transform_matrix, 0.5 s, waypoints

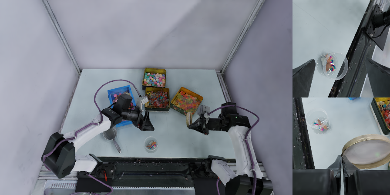R 176 -191 202, 25 88 -40, 96 -28 -1, 1. L 203 21 168, 10 -86 -50, -68 -42 60, 84. Camera -159 30 951, 56 0 -83, 0 -100 0
right matrix: 0.124 0.960 0.252 0.176 0.377 -0.280 0.883 -0.191 0.918 -0.014 -0.397 0.202; gripper: 0.001
left matrix: 0.723 -0.683 0.101 0.203 -0.279 -0.422 -0.863 0.021 0.632 0.596 -0.496 0.168; gripper: 0.084

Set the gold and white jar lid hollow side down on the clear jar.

right matrix: 0.043 0.983 0.176 0.146 0.188 -0.181 0.965 -0.131 0.981 -0.008 -0.192 0.202; gripper: 0.000
left matrix: 0.749 -0.660 0.066 0.209 -0.124 -0.237 -0.963 0.017 0.651 0.713 -0.260 0.204
